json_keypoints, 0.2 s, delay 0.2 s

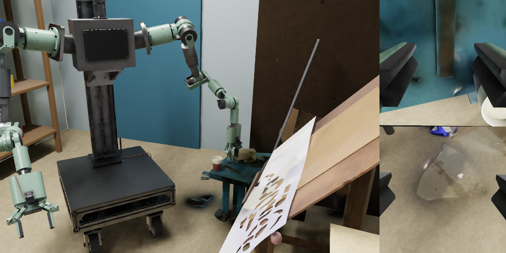R 732 -400 258, 74 5 -67, 4 -100 -3, 75. L 236 657 85, 0 1 -100, 25 -97 -1, 48. Base. Camera 1708 -364 920, -84 42 -34, 45 89 0
{"right": {"points": [643.2, -405.9, 338.3, 730.2, -352.8, 259.0, 733.5, -448.1, 256.2]}, "left": {"points": [235.1, 656.3, 204.6, 244.1, 624.3, 84.3, 227.0, 690.2, 84.8]}, "base": [0.0, 0.0, 0.000]}

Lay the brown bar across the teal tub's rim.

{"right": {"points": [643.2, -405.9, 338.5, 730.2, -352.8, 259.2, 733.6, -448.1, 256.4]}, "left": {"points": [237.6, 658.7, 149.8, 245.7, 625.7, 29.8, 228.5, 691.5, 29.8]}}
